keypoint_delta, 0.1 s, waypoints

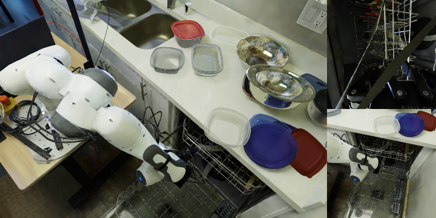R 155 1035 442, 72 47 52, -37 88 -29, 39. Camera 812, 0 82 57, 100 0 0

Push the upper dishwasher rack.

R458464487498496507497504501
